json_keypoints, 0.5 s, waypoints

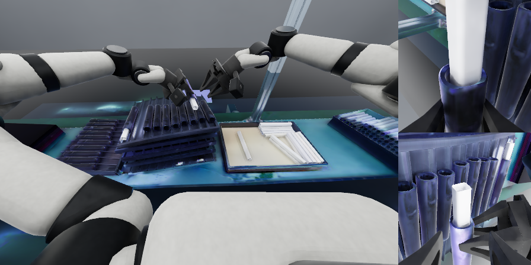R 477 35 372, -5 71 -70, -19 68 71, 39. L 529 99 328, 32 -63 -71, -19 69 -70, 29. Base. Camera 62 59 597, 69 0 -72, 0 -100 0
{"right": {"points": [483.3, -51.2, 455.7, 482.9, 14.5, 351.0, 471.5, 54.5, 392.8]}, "left": {"points": [491.0, 175.1, 413.0, 524.5, 116.0, 311.1, 533.6, 82.3, 345.3]}, "base": [0.0, 0.0, 0.000]}

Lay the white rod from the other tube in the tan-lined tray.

{"right": {"points": [478.0, -12.4, 409.0, 476.3, 53.5, 304.4, 464.9, 93.7, 347.0]}, "left": {"points": [491.2, 174.7, 414.3, 525.8, 111.4, 316.6, 532.6, 85.9, 342.5]}}
